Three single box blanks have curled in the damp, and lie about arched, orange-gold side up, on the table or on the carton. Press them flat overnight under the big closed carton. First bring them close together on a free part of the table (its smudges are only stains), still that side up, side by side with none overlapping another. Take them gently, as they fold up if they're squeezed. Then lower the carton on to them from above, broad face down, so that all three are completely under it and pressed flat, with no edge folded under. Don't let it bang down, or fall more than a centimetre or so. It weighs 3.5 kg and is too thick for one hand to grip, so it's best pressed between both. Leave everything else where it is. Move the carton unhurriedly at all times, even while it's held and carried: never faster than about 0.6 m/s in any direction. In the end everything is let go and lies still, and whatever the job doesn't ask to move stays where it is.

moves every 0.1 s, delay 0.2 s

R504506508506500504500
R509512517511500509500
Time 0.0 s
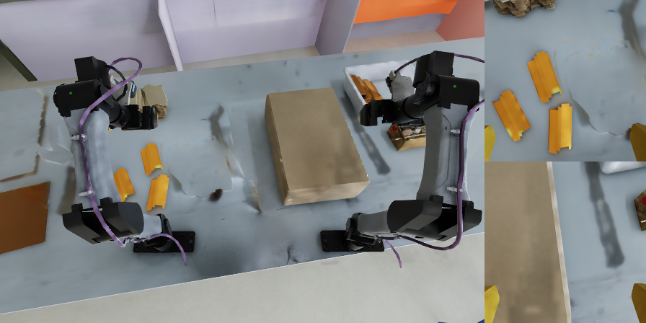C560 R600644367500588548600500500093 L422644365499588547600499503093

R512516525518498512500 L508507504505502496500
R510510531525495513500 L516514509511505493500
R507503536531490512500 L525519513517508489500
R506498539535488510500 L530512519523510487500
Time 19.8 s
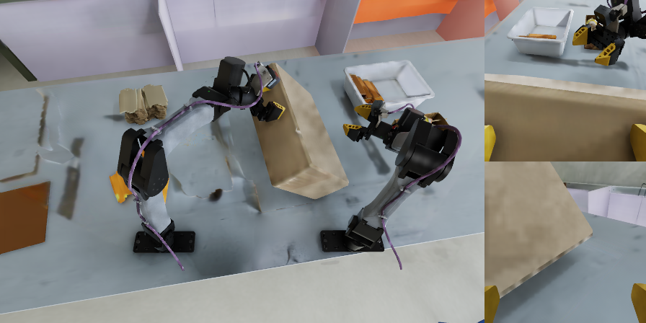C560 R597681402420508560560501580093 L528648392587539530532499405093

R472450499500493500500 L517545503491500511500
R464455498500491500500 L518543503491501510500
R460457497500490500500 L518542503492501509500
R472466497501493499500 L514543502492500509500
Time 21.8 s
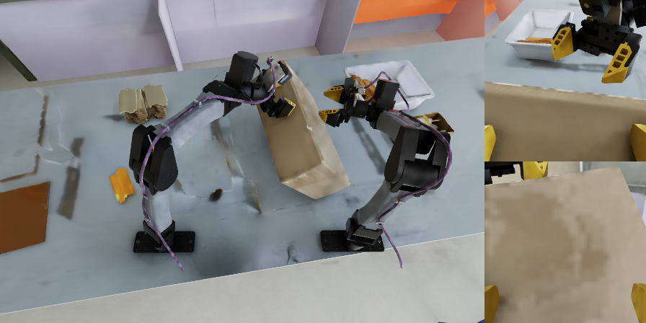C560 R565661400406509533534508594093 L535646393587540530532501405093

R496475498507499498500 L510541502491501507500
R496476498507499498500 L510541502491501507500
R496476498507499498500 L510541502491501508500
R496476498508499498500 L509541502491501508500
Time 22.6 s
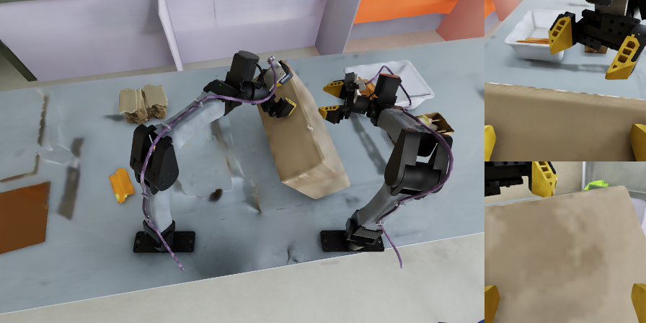C560 R564655399406508532532502595093 L536646393587540530532501405093

R500504500 L507540502492501508500
R500504500 L507540502493501508500
R500504500 L506541502492500508500
R500503500 L505541501492500508500
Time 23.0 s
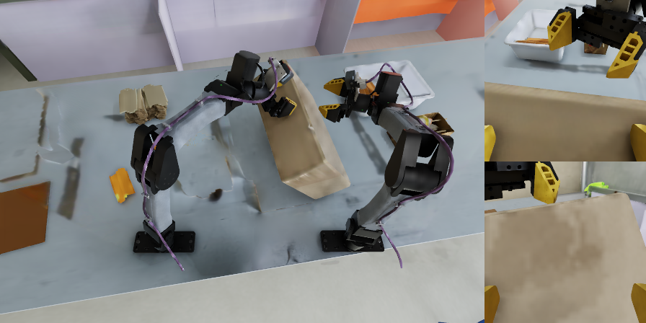C560 R564654399406508532532500595093 L537646393587540530532500405093

R500503500 L505541501492500508500
R500503500 L505541501492500508500
R500503500 L505541501492500508500
R500503500 L505541501492500508500
R500503500 L505541501492500508500
R500503500 L504541502492500508500
R500503500 L505541501492500508500
R500503500 L505541501492500508500
R500503500 L505541501492500508500
R500502501 L505541501492500508500
R500502501 L505541501492500508500
R497506499499499501500 L506540502492500508500
R494510498499497501500 L507540502492500508500
R495511498 L510540503492500508500
R498510499499499501500 L513540503492500508500
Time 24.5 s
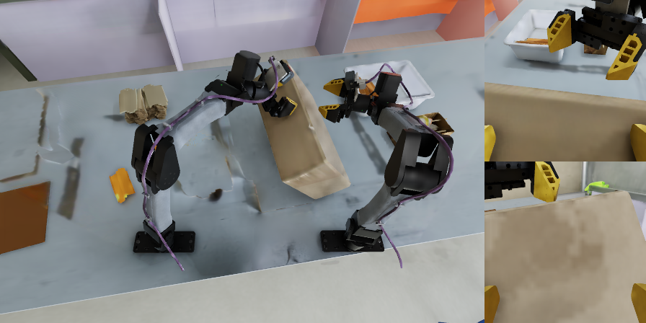C560 R563655399405508532532501595093 L537646393587540529532500405093

R506508498499501501500 L518539504492500508500
R512506498500503501500 L522539505492500509500
R519504500500505501500 L526539506492500509500
R523503500500506501500 L527541506492499509500
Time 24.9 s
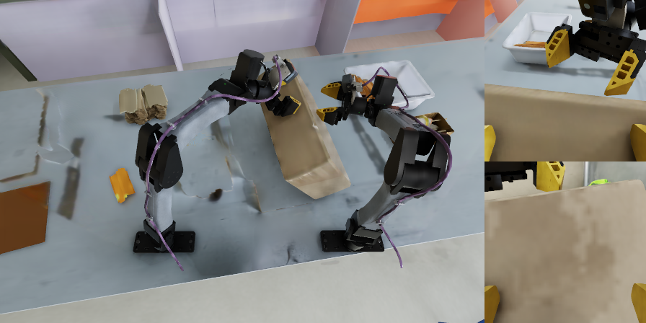C560 R563658399405509531531503595093 L540645394587539529531501405093

R524503499500506501500 L526529506494499506500
R524503499500506501500 L525517507495499503500
R527504498501506502500 L519507506496500502500
R528504498501506502500 L514496505498500500500
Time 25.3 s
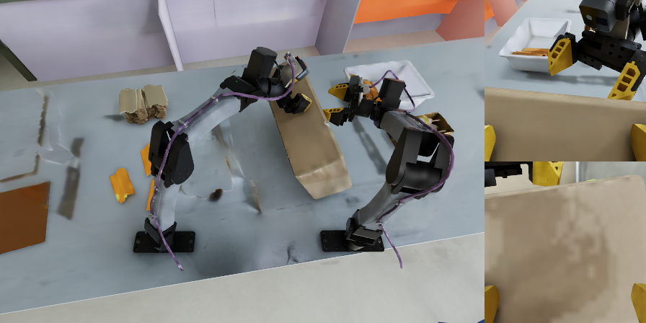C560 R570659400407508537537504593093 L549644396588538529531502405093

R527505496501505502500 L493495502496498502500
R524504496501504503500 L474492500496495503500
R517504495500501503500 L467493500495494504500
R510505494500499504500 L457487496496492504500
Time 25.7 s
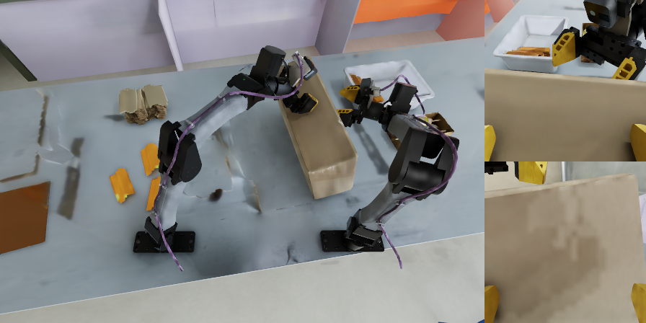C560 R580661401411508545546503589093 L552645395587542528531500405093

R505503492499497505500 L450479497497491504500
R504503491500496505500 L445479496497490505500
R499501490499495505500 L458481499498492503500
R497501490499493506500 L460491496497492504500
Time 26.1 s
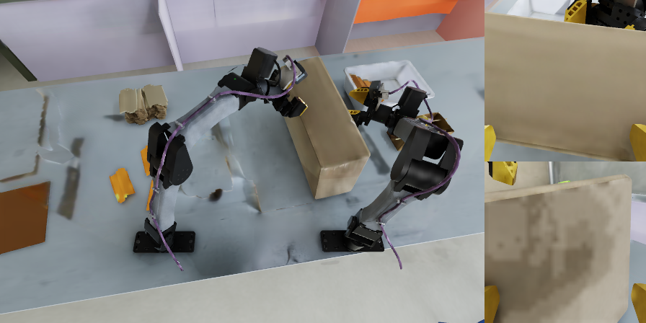C560 R587663402415507551552502586093 L542647393581550530537497407093

R494500488500492506500 L458500494496492505500
R494499488500492506500 L451505491494491507500
R491498487500491506500 L460497495497493504500
R489497487499491507500 L462497494498493504500
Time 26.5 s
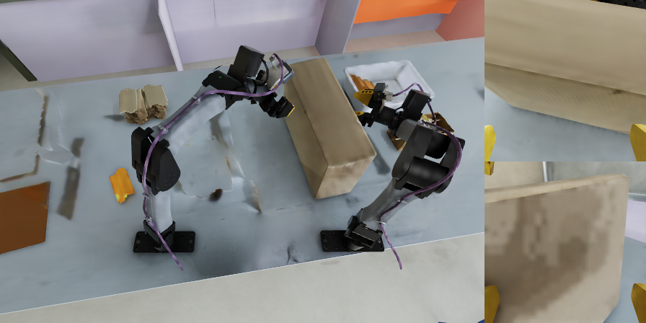C560 R591665402416507554555502584093 L531646390575557533543495410093

R487496486500490507500 L462502491498493504500
R486496486500489507500 L457511488496493506500
R485495486499489507500 L465505493497494504500
R486496487499490506500 L466504494498494504500
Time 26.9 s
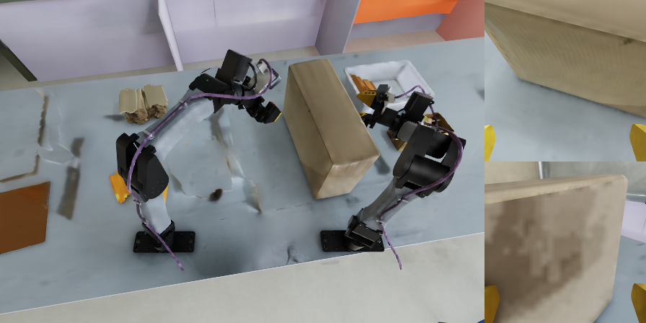C560 R594666403418507557557502582093 L520650386569564535549494413093

R488496489499492505500 L465507491498494504500
R491497491500493504500 L459514487496493506500
R490497491500493503500 L467507491498494504500
R492497492500494503500 L467506492498494504500
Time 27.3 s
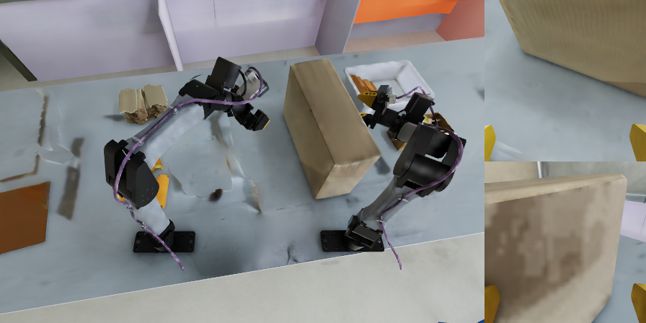C560 R595667403418507557557502582093 L510655382563570535555493417093

R493497493500496502500 L465509491498494505500
R496497495501497501500 L459515487496493507500
R496498495501497501500 L467509491498494505500
R495498495501497501500 L468509490498495505500
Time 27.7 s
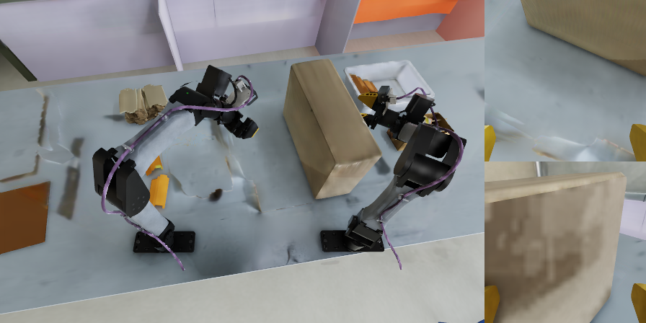C560 R595667403418507557558504582093 L501660378556575535560492420093

R495498495501497501500 L466512490497494505500
R495498495501497501500 L459517487496493507500
R495498495501497501500 L468511490497494505500
R495498495501497501500 L468510489497494505500
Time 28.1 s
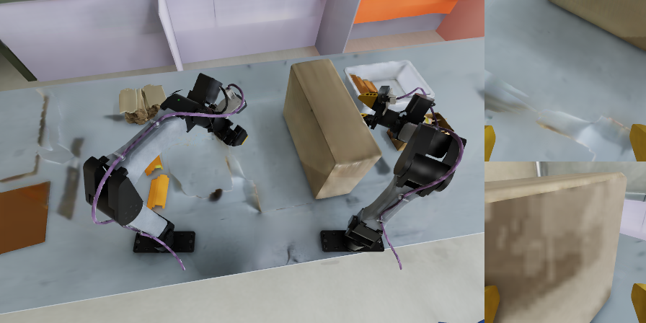C560 R595667403418507557558504582093 L491665374549580534565493424093

R496498496501497501500 L466512488496494505500
R496498496501497501500 L459518485495492507500
R496498496 L468513489496494505500
R496498496 L469513488496494505500
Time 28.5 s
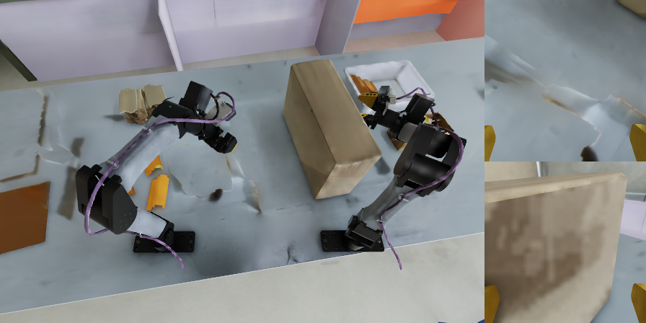C560 R595667403418507557557503582093 L482670370542585533571493430093

R496498496 L467514487495493506500
R496498496 L460519483494492507500
R496498496 L469513487496494505500
R496498496 L469514487495493505500
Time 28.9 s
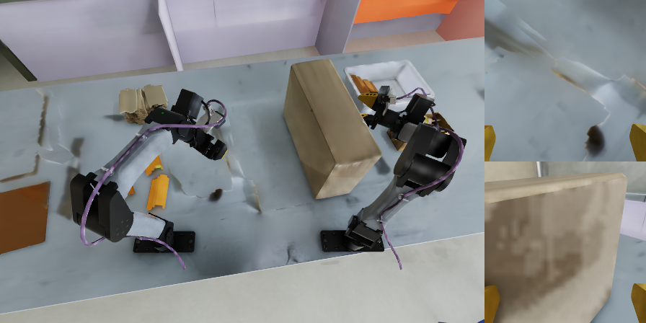C560 R595667402418506557557503582093 L473676366534589531576494435093

R496498496 L467515486495492505500
R496498496 L461519483493490506500
R496498496 L469514485494493505500
R496498496 L470514485494493505500
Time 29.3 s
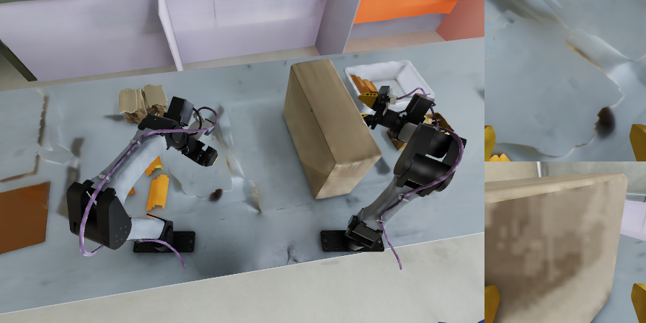C560 R595667402418506557557503582093 L463681362526592529582495442093

R496498497 L468516484493491505500
R496498497 L461521481492489506500
R496498497 L470514485494492505500
R496498497 L470514484493491505500
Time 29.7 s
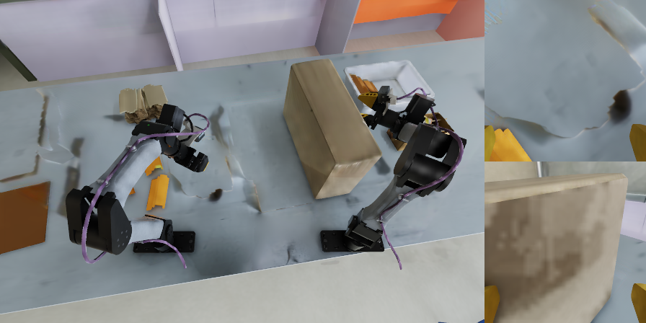C560 R595667402418506557557503582093 L454686358519595525587496451093

R496498497 L468515483493490504500
R496499497 L464519481492488505500
R496498497 L462521479491486505500
R496498497 L463520479490486504500
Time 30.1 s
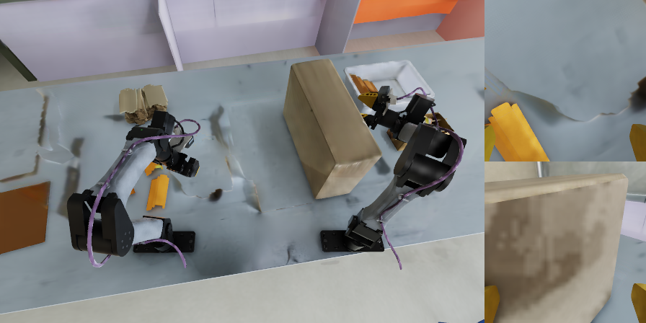C560 R595667402418506557557503582093 L445692354512597520592497461093

R496498497 L467517481491487504500
R496499497 L469517481491487503500
R496499497 L472517481490488502500
R496499497 L473518482490488502500
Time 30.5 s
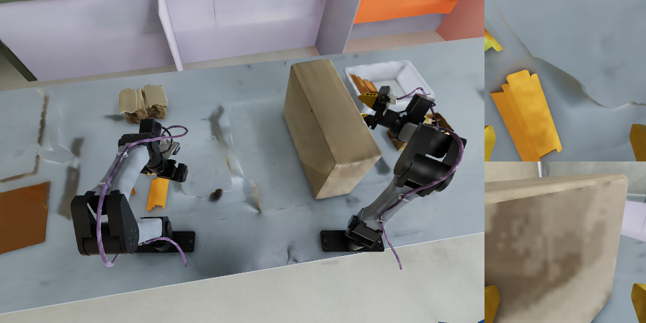C560 R595667402418506557557503582093 L434698349505599514597498477093

R496499497 L479515485491491501500
R496499497 L483513487492493501500
R496499497 L486511489494494500500
R496499497 L487510490495494500500
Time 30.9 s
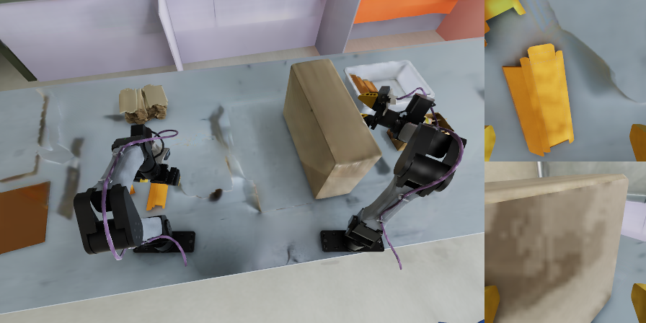C560 R595667402418506557557503582093 L427702345502600507599499489093

R496499497 L489509491495495500500
R496499497 L490508493496496500500
R496499497 L490508494496496500500
R496499498 L490508493496496500500
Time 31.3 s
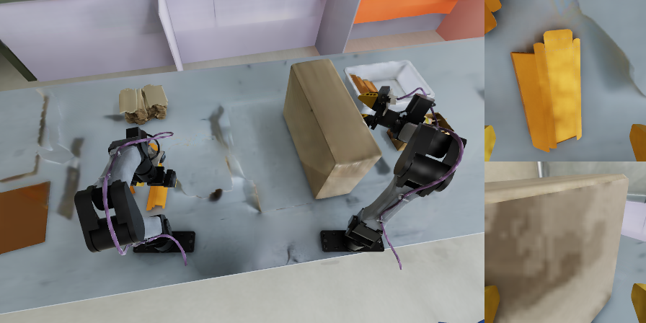C560 R595667402418506557557503582093 L423704343501600504600500495093

R496499498 L490508493496496500500
R496499498 L493507494496497499500
R496499498 L495505495497498499500
R496499498 L497504496
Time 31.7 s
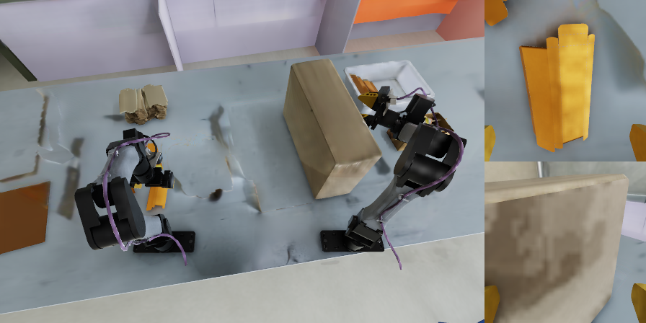C560 R595667402418506557557503582093 L421705342500600502600500499093

R496499498 L498503496
R496499498 L498503496
R496499498 L498503496
R496499498 L499503497
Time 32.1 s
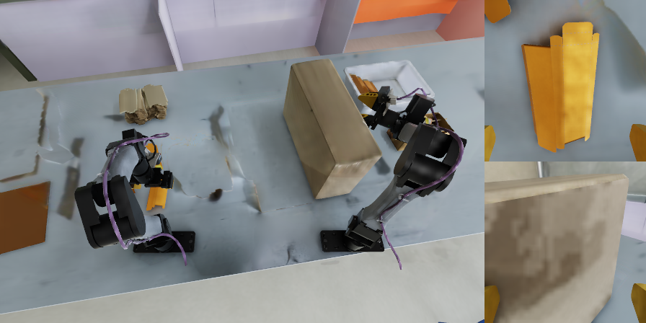C560 R595667402418506557557503582093 L421706342500600501600500500093

R496499498 L500503497
R496499498 L500502498
R496499498
R496499498
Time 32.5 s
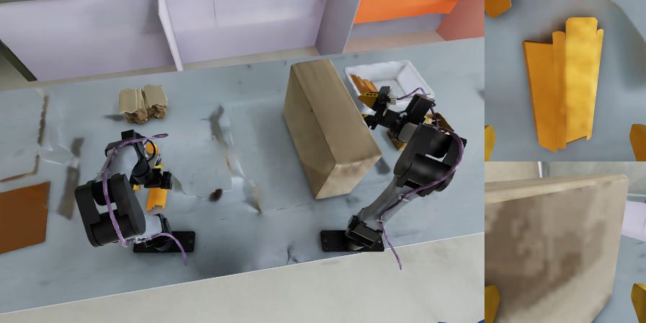C560 R595667402418506556557503582093 L420707341500600500600500501093

R496499498
R496499498
R496499498 L501509500
R496498498 L501516499
R496498498 L500520499
R496499498 L499512502
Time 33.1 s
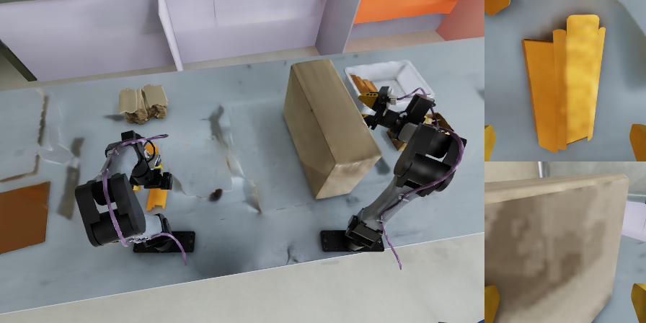C560 R595667402418506556557503582093 L420708340501600499600499500093

R496499498 L498509506
R496499498 L499508506503500501500
R496499498 L500509504
R496499498 L500508503
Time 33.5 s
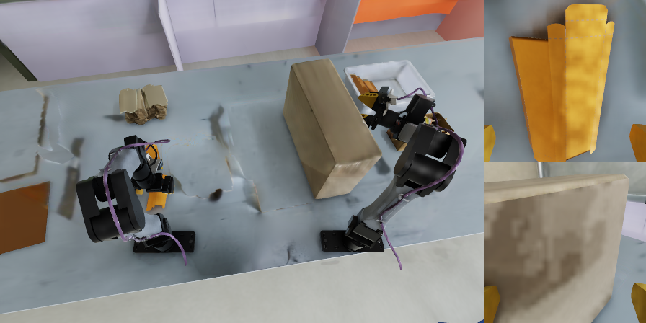C560 R595667402418506556557503582093 L420713340501600498600499501093

R496499498 L499506504
R496499498 L500505504
R496499499 L500505503
R496499499 L500505502
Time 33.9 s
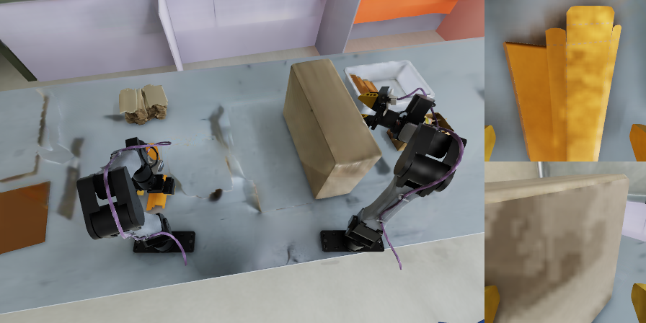C560 R595667402418506556557503582093 L420715340501600499600499501093

R496498499 L500505502
R496499498 L500504502
R496499499 L500504502
R496498499 L500503502
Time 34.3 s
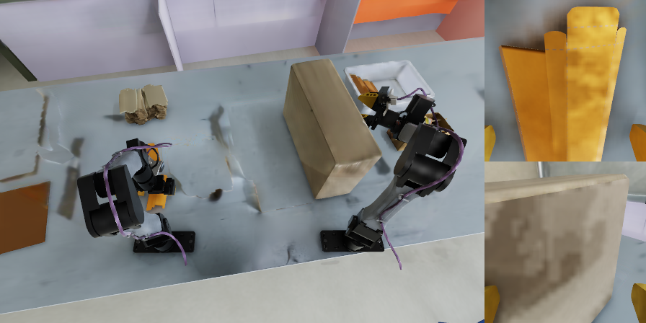C560 R595667402418506556557503582093 L420717340501600499600499501093

R496498499 L500502501
R496499499
R496499499
R496498499
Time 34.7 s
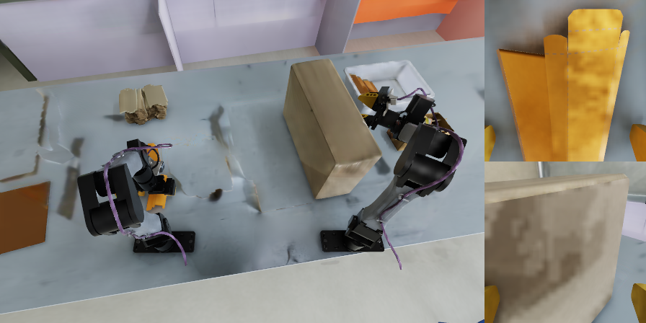C560 R595667402418506556557503582093 L420718340501600499600499501093

R496498499
R496498499
R496498499
R496498499 L501501501500500500492
R496498499 L501502500500500500492
R496498499 L501503500500500500489
R496498499 L500503500500500500493
R496499499 L501503500500500500489
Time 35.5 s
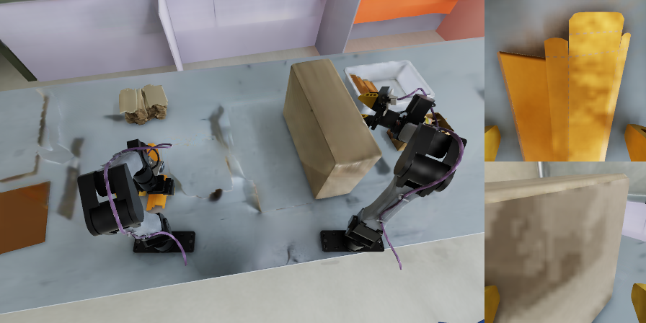C560 R595667402418506556557503582093 L420718340500600500600500501084

R497498499 L501504499500500500492
R496498499 L501504499499500500489
R496498499 L500505498499500500493
R496498499 L500505498499500500489
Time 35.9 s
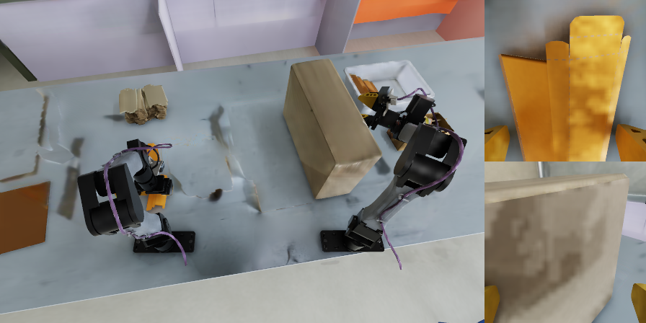C560 R595667402418506556557503582093 L420718341500600500600500501071

R496498499 L500506498499500500492
R496498499 L501505497
R496499499 L501504496
R496498499 L501497496
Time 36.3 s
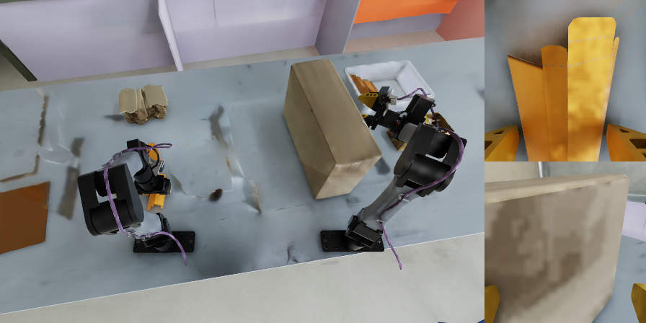C560 R595667402418506556557503582093 L420718341500600501600500501059

R496498499 L501490496
R496498499 L501483498
R496498499 L501476498
R497498499 L500474500
R496499499 L499475502
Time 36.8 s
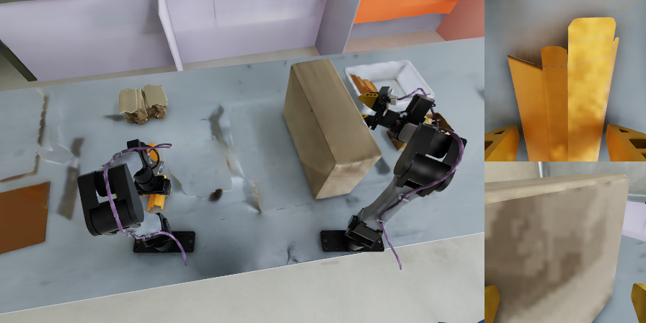C560 R595667402418506556557503582093 L420718340501600499600499501058

R496498499 L500482500
R496499499 L500486500
R497498499 L500488501
R496498499 L499488503
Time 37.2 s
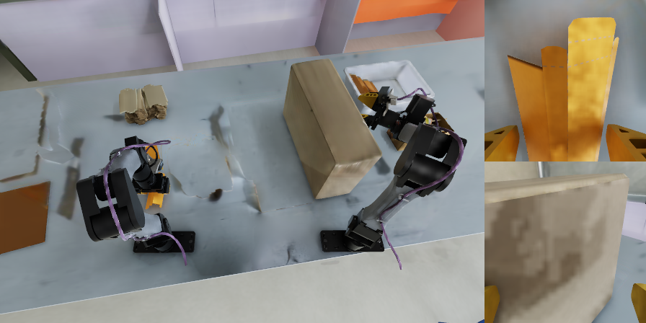C560 R595667402418506556557503582093 L420714340501600499600499501058

R496499499 L499488504
R496498499 L498488504
R496498499 L499490504
R496498499 L499494501
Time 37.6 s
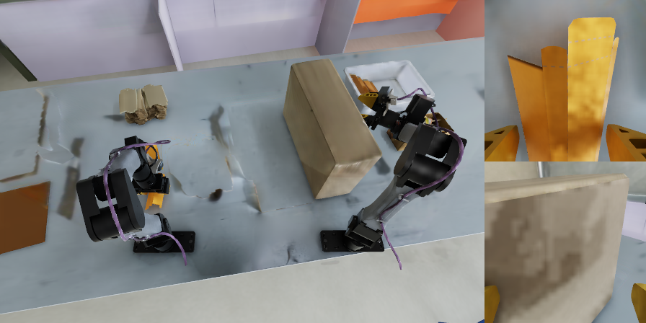C560 R595667402418506556557503582093 L420713340501600498600499501058

R496498499
R496498499
R496499499
R496498499
